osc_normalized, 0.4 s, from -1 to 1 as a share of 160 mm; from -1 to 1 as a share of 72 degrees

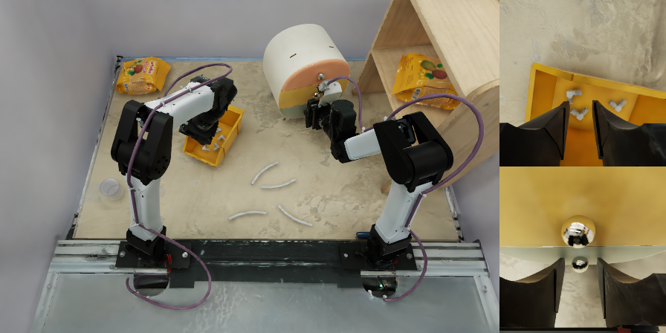R 458 -162 71, 92 27 -28, 28 -96 0, 42. L 359 195 60, 18 48 -86, 97 -21 8, 33. Camera -168 31 879, 46 1 -89, 1 -100 -1

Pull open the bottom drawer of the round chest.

[-0.003, 0.001, -0.003, -0.004, -0.004, -0.002, 0.06, -0.008, 0.004, -0.048, 0.000, 0.012, 0.000, 0.28]
